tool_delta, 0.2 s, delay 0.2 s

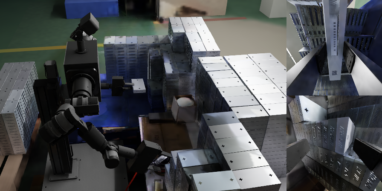R 96 1089 1029, 81 53 23, 51 -85 14, 85. L -85 1286 2007, 99 8 13, -8 100 -1, 28. Camera 1416, 0 56 83, 100 0 0

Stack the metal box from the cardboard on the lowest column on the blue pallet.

R500497500500500500501 L435498564509496500472
